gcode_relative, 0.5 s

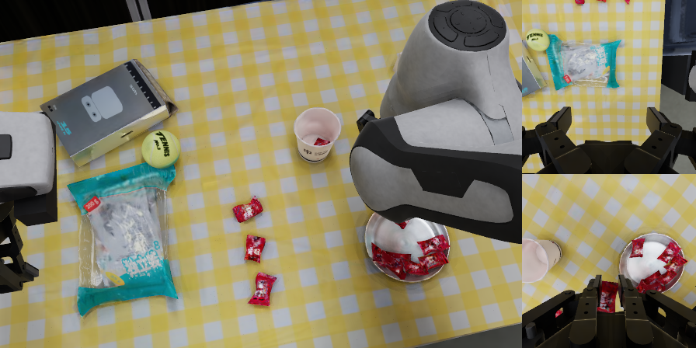R 415 -199 151, 2 0 -100, -79 -61 -2, 20. L 332 252 321, 1 -2 -100, -100 -1 -1, 85. Camera 114 35 880, 40 -6 -91, -16 -99 0

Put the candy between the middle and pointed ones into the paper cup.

T1 G91 G1 X0.3 Y0.6 Z-0.5 A-0.3 B0.0 C-0.7 S0.0
